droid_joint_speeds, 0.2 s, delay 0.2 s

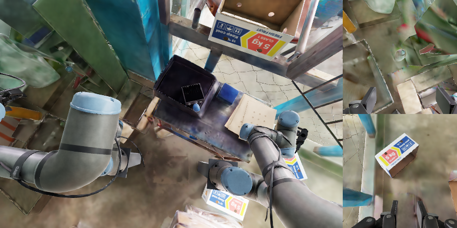R joints -101 -87 -147 -42 64 103, 231 -608 651, -19 -43 -88, -92 39 1, 31. L joints 0 -75 -115 -75 72 40, 220 704 887, 34 9 -94, 72 -67 19, 88. Camera 80 -9 1626, 22 3 -97, 12 -99 0

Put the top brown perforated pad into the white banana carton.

[0.02, -0.12, -0.01, 0.09, -0.01, 0.02, 0.01, 0.00, 0.00, 0.00, 0.00, 0.00, 0.00, 0.00]
